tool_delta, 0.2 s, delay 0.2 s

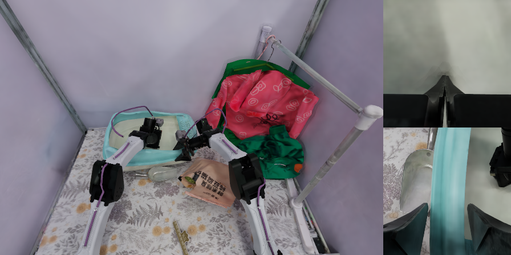R -80 757 515, -93 32 -16, -22 -14 97, 54. L -200 851 642, 16 78 60, 97 -1 -25, 0. Camera 873, 0 74 67, 100 1 0

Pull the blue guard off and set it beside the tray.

R501499503501500501446 L473499513501491500501
